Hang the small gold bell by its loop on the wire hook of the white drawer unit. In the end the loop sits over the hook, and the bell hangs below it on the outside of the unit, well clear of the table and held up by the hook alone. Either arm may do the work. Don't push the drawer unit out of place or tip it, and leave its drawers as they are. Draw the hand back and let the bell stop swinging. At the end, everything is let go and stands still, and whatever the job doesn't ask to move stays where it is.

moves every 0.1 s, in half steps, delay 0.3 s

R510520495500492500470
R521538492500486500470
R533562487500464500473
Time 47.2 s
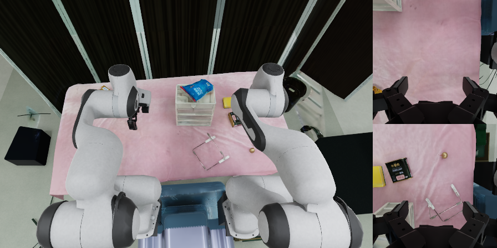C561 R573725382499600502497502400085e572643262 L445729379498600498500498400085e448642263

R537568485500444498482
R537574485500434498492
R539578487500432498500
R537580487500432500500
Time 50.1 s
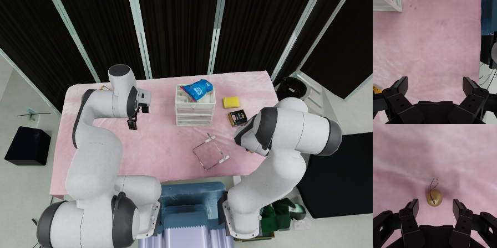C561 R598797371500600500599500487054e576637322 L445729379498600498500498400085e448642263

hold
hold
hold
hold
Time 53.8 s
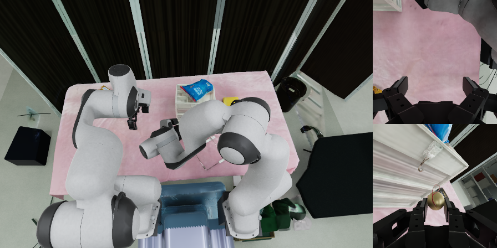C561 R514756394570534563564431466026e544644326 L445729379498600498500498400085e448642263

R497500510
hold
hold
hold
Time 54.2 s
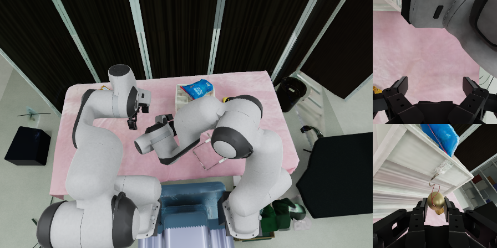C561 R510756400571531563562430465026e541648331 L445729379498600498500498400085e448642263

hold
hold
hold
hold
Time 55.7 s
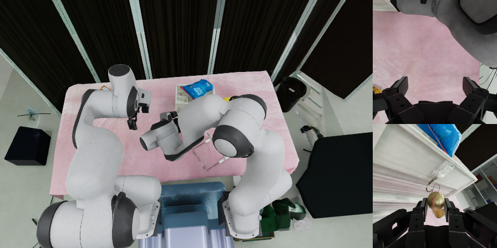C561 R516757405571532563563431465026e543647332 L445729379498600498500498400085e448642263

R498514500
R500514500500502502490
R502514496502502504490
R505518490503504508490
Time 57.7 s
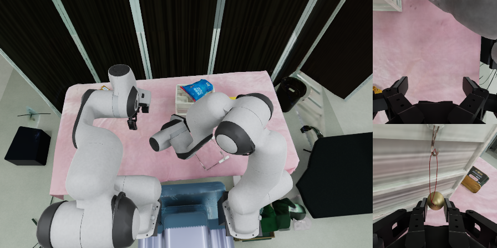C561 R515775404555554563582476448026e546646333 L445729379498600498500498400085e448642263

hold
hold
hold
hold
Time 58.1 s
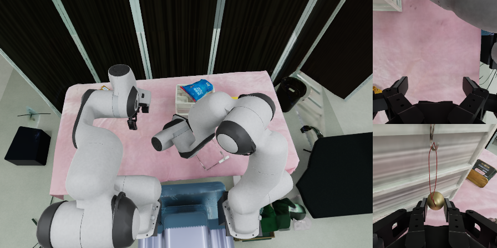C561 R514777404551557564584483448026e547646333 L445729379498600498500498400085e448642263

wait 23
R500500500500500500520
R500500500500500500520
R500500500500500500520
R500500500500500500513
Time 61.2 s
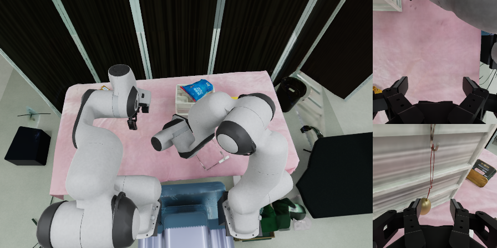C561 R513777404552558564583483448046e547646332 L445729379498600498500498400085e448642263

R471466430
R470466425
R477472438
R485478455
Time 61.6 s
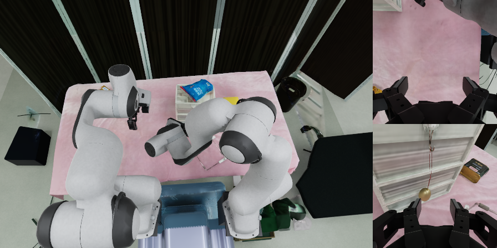C561 R507770394551558564584483448046e547643325 L445729379498600498500498400085e448642263

R497492484
hold
R502504502
hold
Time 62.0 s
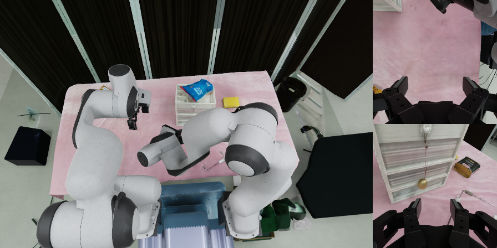C561 R503764382551557564584483448046e548640317 L445729379498600498500498400085e448642263

hold
hold
hold
hold
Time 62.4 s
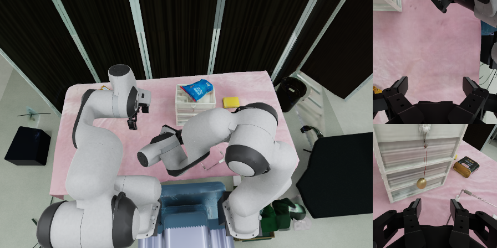C561 R503765382552557564583483448046e548640317 L445729379498600498500498400085e448642263

hold
hold
hold
hold
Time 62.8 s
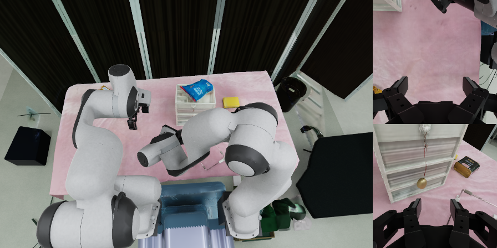C561 R503765382552557564583483448046e548640317 L445729379498600498500498400085e448642263

hold
hold
hold
hold
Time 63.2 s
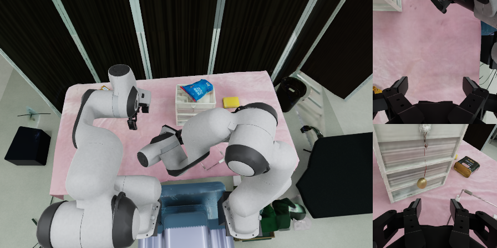C561 R503765382552557564583483448046e548640317 L445729379498600498500498400085e448642263

hold
hold
hold
hold
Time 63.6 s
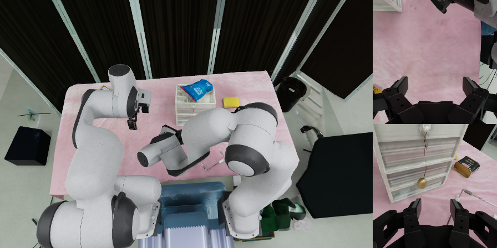C561 R503765382552557564583483448046e547640317 L445729379498600498500498400085e448642263

done
